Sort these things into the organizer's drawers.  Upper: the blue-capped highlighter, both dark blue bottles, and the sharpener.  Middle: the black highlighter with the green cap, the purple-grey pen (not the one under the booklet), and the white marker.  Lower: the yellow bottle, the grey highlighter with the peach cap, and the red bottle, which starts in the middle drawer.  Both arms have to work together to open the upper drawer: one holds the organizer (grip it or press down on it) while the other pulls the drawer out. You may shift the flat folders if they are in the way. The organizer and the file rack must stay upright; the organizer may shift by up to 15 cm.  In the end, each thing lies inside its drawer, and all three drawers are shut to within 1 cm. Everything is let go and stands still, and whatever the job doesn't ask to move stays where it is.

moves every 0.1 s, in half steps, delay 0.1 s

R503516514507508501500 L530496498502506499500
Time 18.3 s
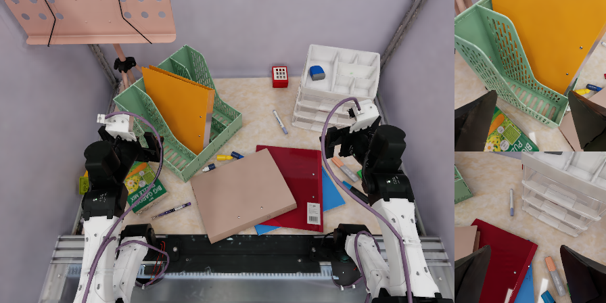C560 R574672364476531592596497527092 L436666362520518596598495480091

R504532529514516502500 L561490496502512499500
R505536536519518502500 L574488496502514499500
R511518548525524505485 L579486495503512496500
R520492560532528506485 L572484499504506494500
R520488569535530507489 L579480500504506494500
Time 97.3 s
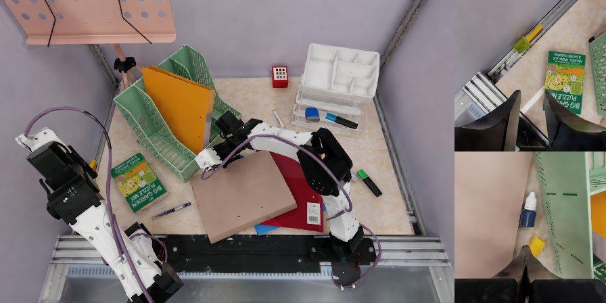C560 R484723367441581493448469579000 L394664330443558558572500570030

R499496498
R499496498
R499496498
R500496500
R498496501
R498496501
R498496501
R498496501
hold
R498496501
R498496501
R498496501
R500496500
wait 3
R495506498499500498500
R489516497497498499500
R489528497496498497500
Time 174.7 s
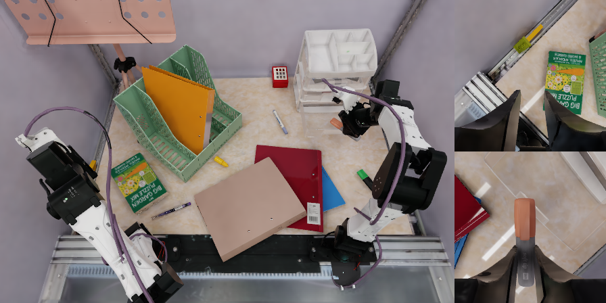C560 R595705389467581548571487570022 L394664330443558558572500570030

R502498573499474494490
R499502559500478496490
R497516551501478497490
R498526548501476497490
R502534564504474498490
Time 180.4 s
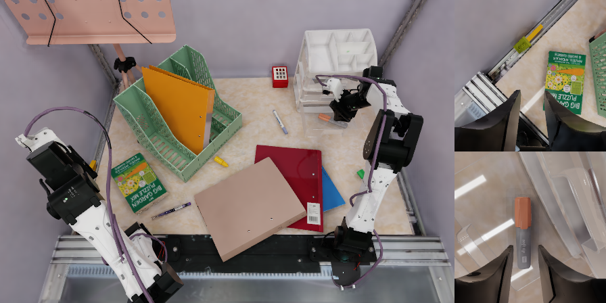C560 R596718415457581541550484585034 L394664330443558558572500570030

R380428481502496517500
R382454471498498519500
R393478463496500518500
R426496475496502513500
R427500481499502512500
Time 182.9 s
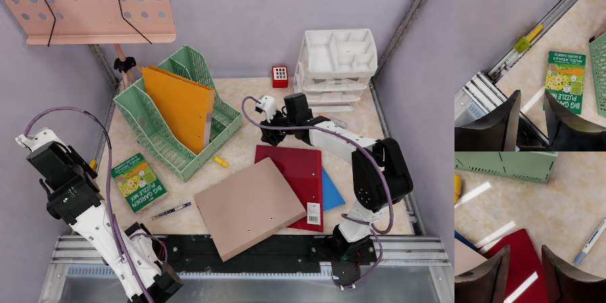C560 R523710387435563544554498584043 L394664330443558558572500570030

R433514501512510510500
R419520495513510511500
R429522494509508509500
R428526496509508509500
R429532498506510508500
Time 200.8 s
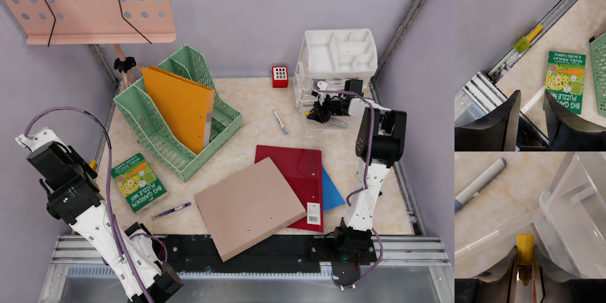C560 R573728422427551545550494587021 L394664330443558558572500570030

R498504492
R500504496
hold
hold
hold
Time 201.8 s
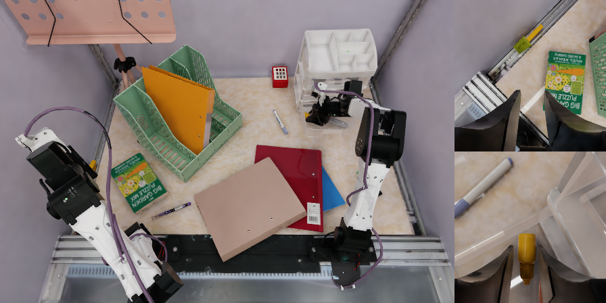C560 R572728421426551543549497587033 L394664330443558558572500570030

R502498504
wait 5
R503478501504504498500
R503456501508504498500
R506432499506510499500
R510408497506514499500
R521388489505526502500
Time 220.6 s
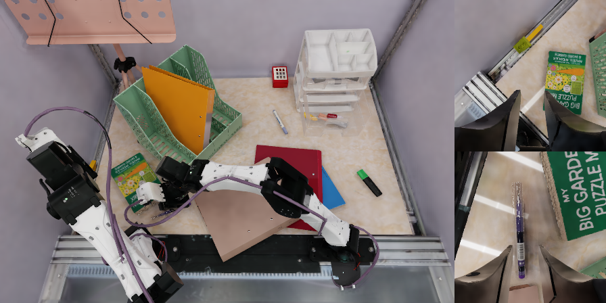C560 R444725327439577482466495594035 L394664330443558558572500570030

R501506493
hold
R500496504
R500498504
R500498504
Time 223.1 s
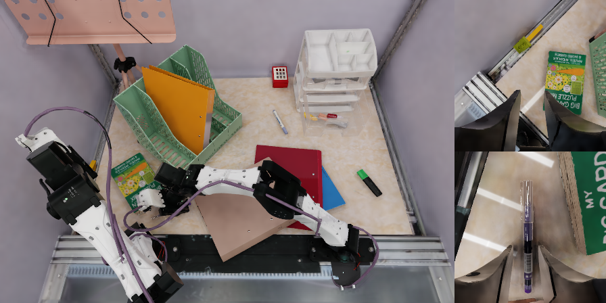C560 R444732325443579479464498593035 L394664330443558558572500570030

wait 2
R500500500500500500465
R500500500500500500465
R500502500500500500476
R500500500500500500490
R500502500500500500490
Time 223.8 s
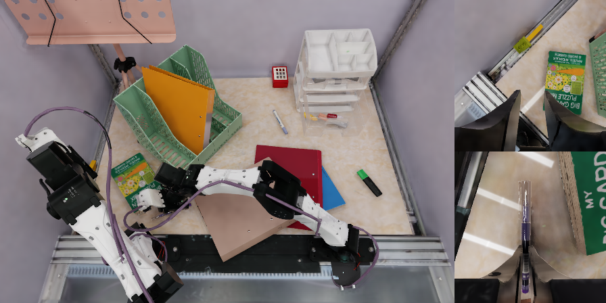C560 R444732325443579479464498593010 L394664330443558558572500570030

R500500500500500500490
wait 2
R496460497502504504490
R490420494505506506490
R505388511505514506490
R522356529507524505490
R543352543510524506490
R559366553510524506490
R573398559508522503490
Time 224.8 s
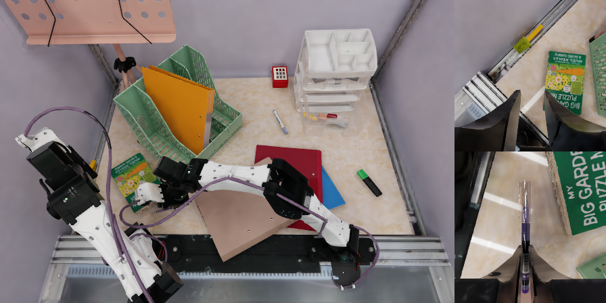C560 R446719327440579483468496595010 L394664330443558558572500570030

R573446550504520495490
R580476546502518490490
R584484540502514490490
R594476544503514492490
R577464539505512497490
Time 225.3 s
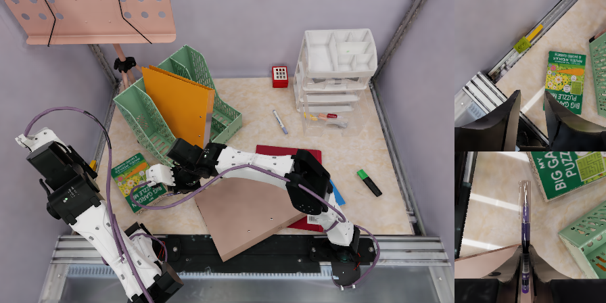C560 R457710335439579490477495597010 L394664330443558558572500570030

R574454543505510502490
R575458540505508502490
R587466543504508500490
R572474535504506498490
R574472534502506499490
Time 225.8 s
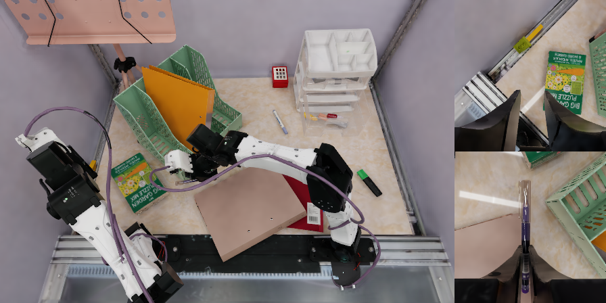C560 R470705344439579496484493598010 L394664330443558558572500570030

R575472529502504499490
R590474530501506497490
R576476526499506498490
R575472527502506499490
R575476524500504500490
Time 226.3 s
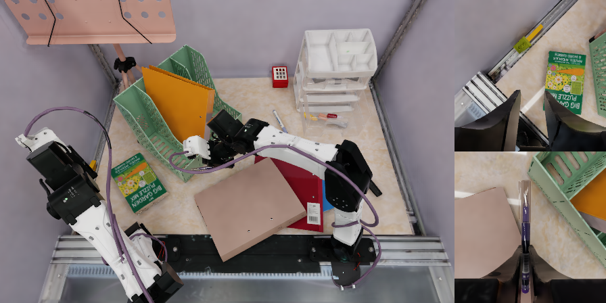C560 R482701353438578501489490599010 L394664330443558558572500570030

R588480527499506498490
R575482522498506496490
R575478522499506498490
R575478520499504498490
R586478523498506496490
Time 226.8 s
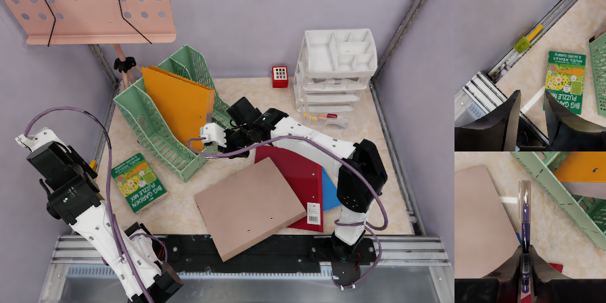C560 R494698360438578506495489599010 L394664330443558558572500570030

R574480518498506496490
R574480518498506496490
R575482515496504497490
R585478521496506497490
R572478517
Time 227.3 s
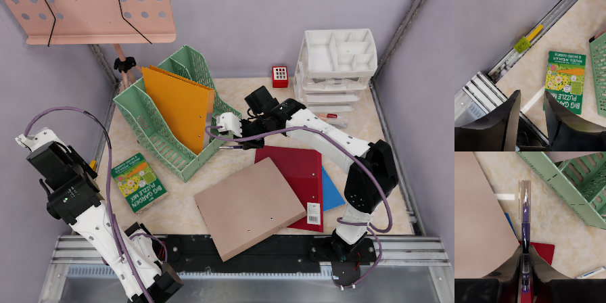C560 R507695367439579510500488599010 L394664330443558558572500570030

R570474518500504500490
R567468517501504502490
R576464526501506502490
R566462522503506501490
R564460523504504503490
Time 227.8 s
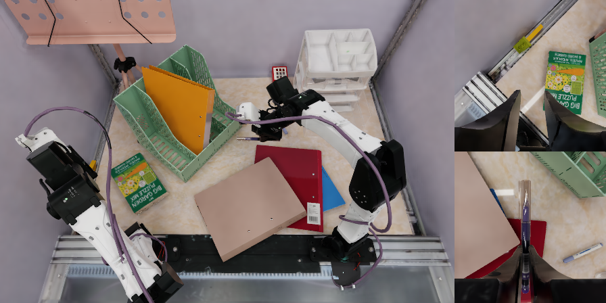C560 R521694375441580513507489599010 L394664330443558558572500570030

R561460523504502503490
R574460530504506503490
R562464524504506503490
R562472524501506502490
R561478523499504503490
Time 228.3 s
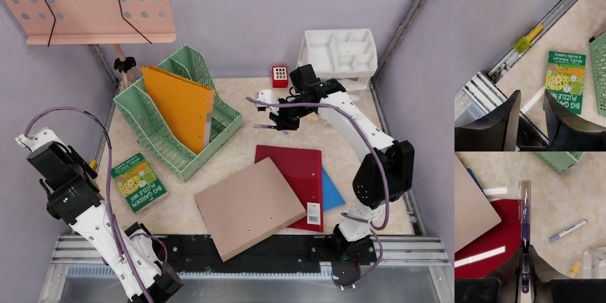C560 R534690382442579519514486598010 L394664330443558558572500570030

R572478530499506503490
R561486527
R560500525496504500490
R557504523494504501490
R569504530496506502490
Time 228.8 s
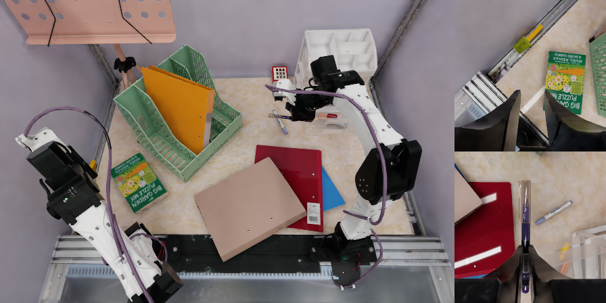C560 R547688389443578525519483597010 L394664330443558558572500570030

R558500526496506502490
R560502525497506504490
R557504527497504504490
R568508532498506505490
R558508524497506504490
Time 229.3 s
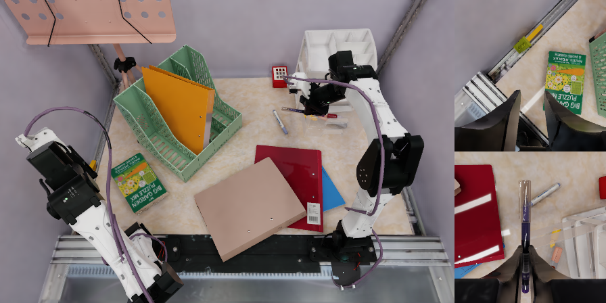C560 R559688396444578529525482595010 L394664330443558558572500570030

R558512524497506504490
R555512523497504504490
R567512533498506505490
R558512524498506505490
R558518524496506506490
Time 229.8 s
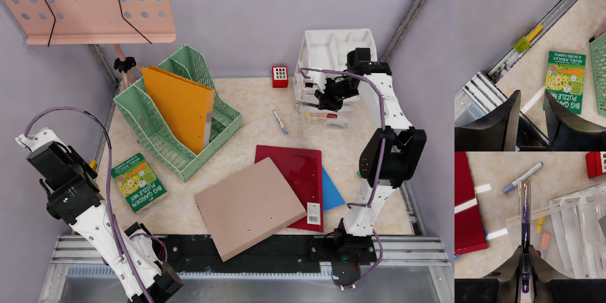C560 R573691403446577534531480593010 L394664330443558558572500570030

R553518524498504505490
R563520535498506505490
R555518523498506505490
R557522523498506505490
R554524522498504505490
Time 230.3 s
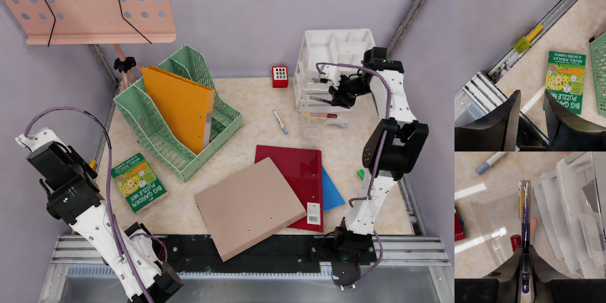C560 R585696410448577538536480591010 L394664330443558558572500570030

R562526533499504507490
R551524525498504505490
R544532516495504507490
R530530507493502508490
R526526511495502507490
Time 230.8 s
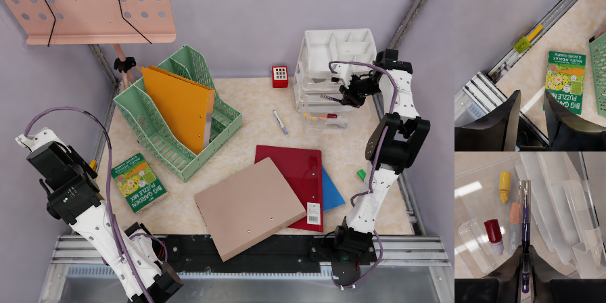C560 R596701416449576541540479589010 L394664330443558558572500570030

R522520507495502507490
R510524497492500506490
R501522493490498507490
R495524491490498507490
R495524491488500508490
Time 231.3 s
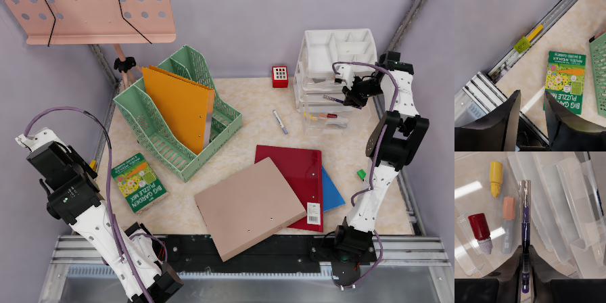C560 R600706418449576540541480589010 L394664330443558558572500570030

R495524489488500508490
R495522489488500508490
R495522489488500508490
R495522489490500507490
R495514489491500509490
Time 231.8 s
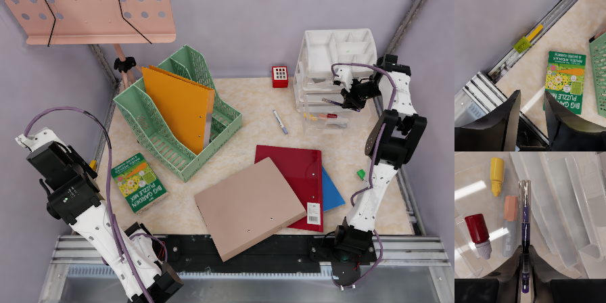C560 R600710418449577538541483590010 L394664330443558558572500570030

R495508491493500508490
R495508491493500508490
R495506491493500508490
R495504491495500507490
R495502491495500507490
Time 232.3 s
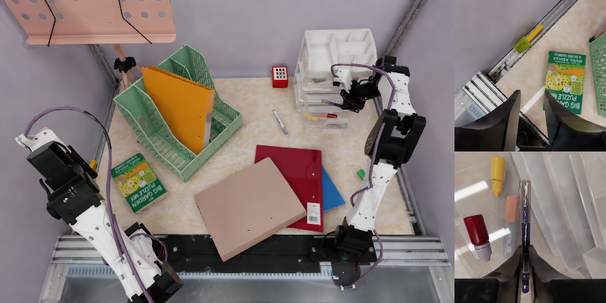C560 R600711418448577537541485590010 L394664330443558558572500570030

R497502490494500505490
R498502492
R499502494
R498500496
hold
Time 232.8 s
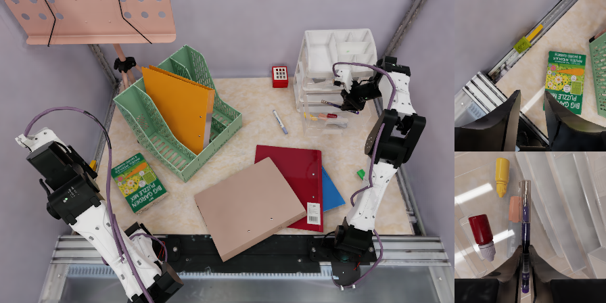C560 R599711417446576535541488590010 L394664330443558558572500570030

hold
hold
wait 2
R501500502502500499514
R501500502502500499513
R501500502502500499512
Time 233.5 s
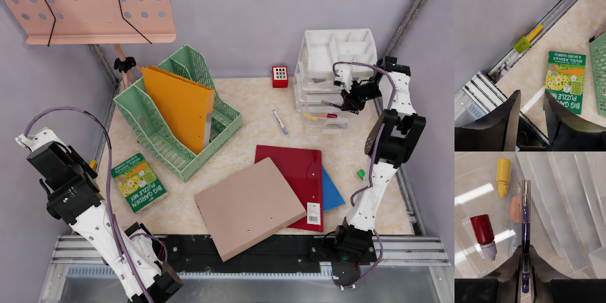C560 R599711417446576535541489590016 L394664330443558558572500570030

hold
hold
hold
hold
hold
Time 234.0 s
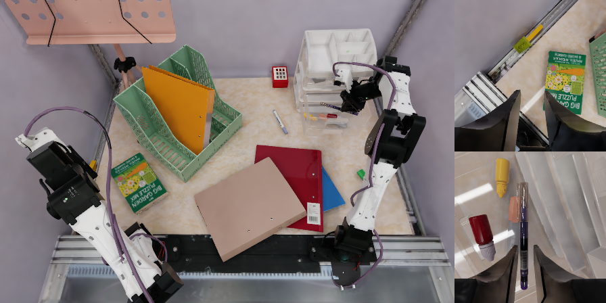C560 R599711417446576535541488590022 L394664330443558558572500570030

R498502496
R498502496
R497502495
R499502494
R500500496
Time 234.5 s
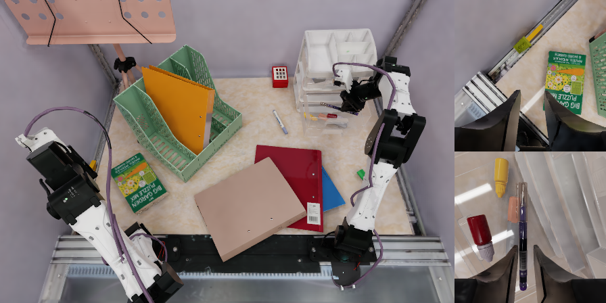C560 R599711417446576535541488590022 L394664330443558558572500570030

R499496498
R500494500
R500494500
R500494500
R500494500
R500494500
R500494500
R500494500
R500494500
R500494500
R500494500
R500494500
R500494500
R500494500
R500496500
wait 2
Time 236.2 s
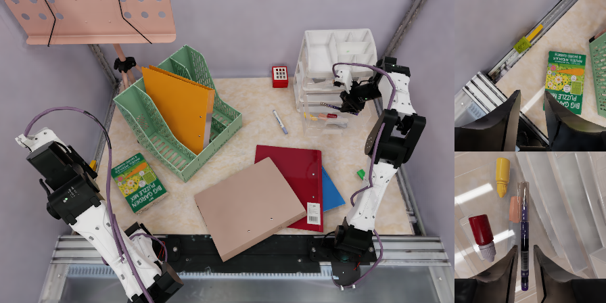C560 R599711417446576535541488590022 L394664330443558558572500570030

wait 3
R492476502504502498500
R483450502508502498500
R464422505509512500500
R452404507510520502500
R420402507506532508500
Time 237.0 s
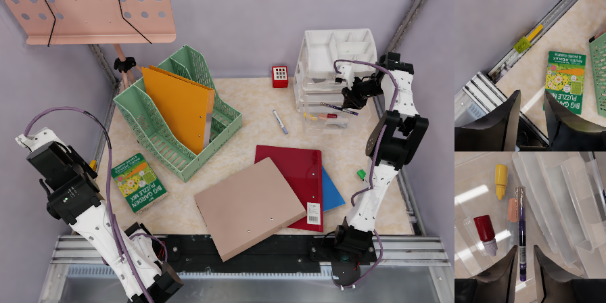C560 R598703417447575540543484589022 L394664330443558558572500570030

R401412508504540512500
R398444507499544512500
R406468510498544510500
R417486514498544510500
R425510521497544508506
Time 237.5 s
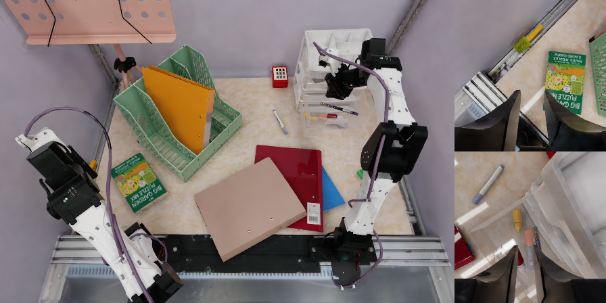C560 R578687415450570550558484580022 L394664330443558558572500570030

R425524525501542506506
R423530529502542504505
R450522530504534503500
R454524537507534501500
R455530539508534503500
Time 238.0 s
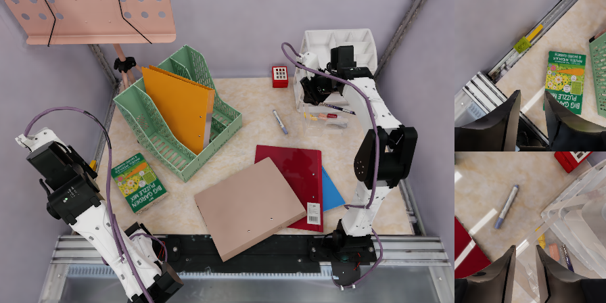C560 R561691414455571554570490571028 L394664330443558558572500570030

R442546536508536503500
R451536532507528501500
R451538536509530504505
R458544542510534506505
R450566542508538507500
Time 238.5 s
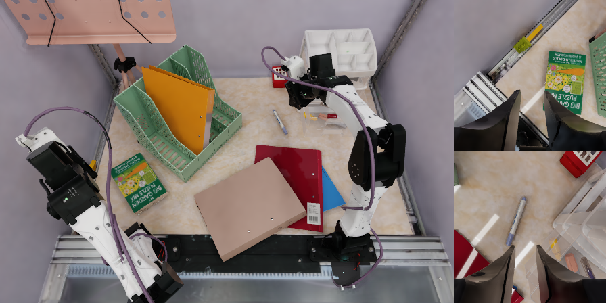C560 R551696415461570560579491561030 L394664330443558558572500570030

R459560534506530504500
R461574538507530505500
R474592541506534508500
R480606540505538511500
R483596536503532510500
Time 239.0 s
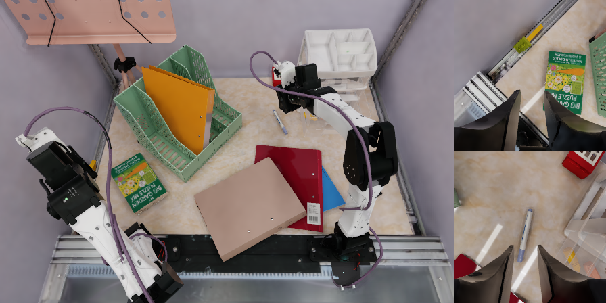C560 R544704417466567566586494550032 L394664330443558558572500570030

R491582534505528509500
R500562534505524506500
R507560530506520504500
R509564527504518503500
R511566521501516502500
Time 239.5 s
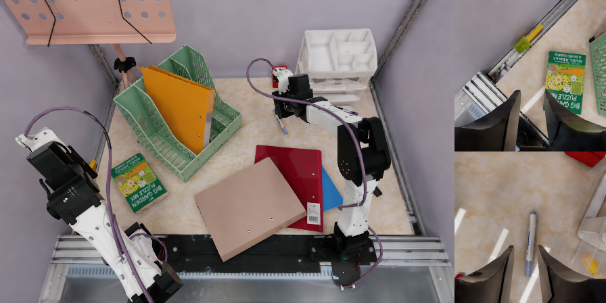C560 R542714419470566569591499541032 L394664330443558558572500570030

R512562519500516500500
R510556520500514500500
R512554519500514500500
R514556518500514500500
R514558515499514498500
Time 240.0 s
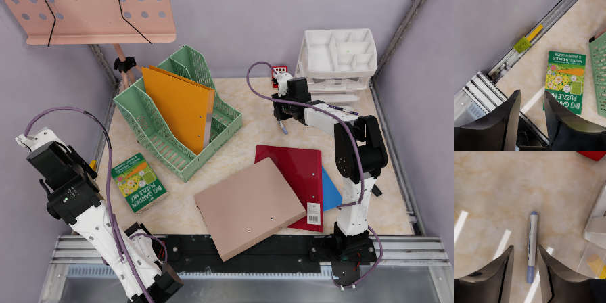C560 R542718420470566569592501539032 L394664330443558558572500570030

R516554514499512498500
R516548514501512497500
R516542514501512497500
R516540514501512497500
R516538514501512497500
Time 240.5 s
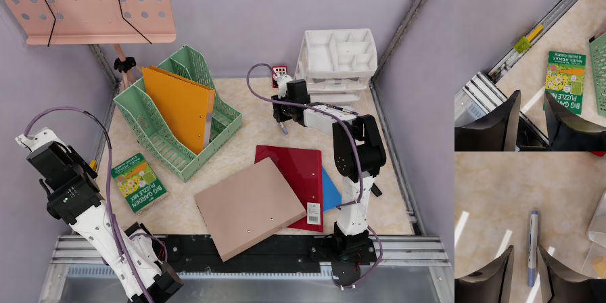C560 R542721420470566569593502538032 L394664330443558558572500570030

R516540514501512497500
R514536511500510496500
R511524508501506497500
R505504506
R500490509
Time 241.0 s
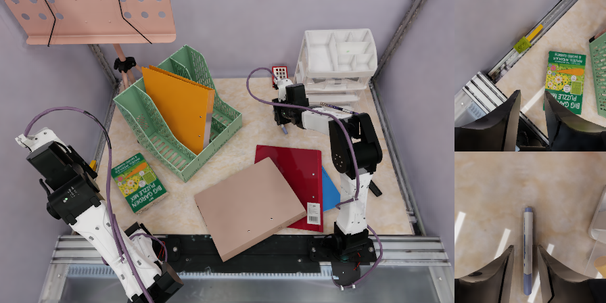C560 R544727421475567569594501533032 L394664330443558558572500570030

R498490505
R498494501
R497496499
R497496499
R499496498
R497496499
R497496499
R499496498
R499496498
R497496499
R499496498
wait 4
R498500496
R495504494499498498500
R493506495
R493512495496498497500
R493518495
R495520494
